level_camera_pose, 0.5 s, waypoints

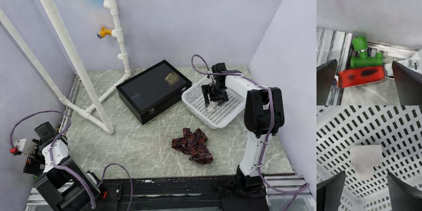R 275 796 561, -4 96 29, 99 0 14, 67. L -515 769 229, -80 56 -23, -21 10 97, 88. Camera 851, -2 82 57, 100 2 0
R569699390496596529599500514067 L371692307420556477479510597088

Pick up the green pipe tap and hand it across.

R569692391496594533599499514068 L371692307420556477479511597088
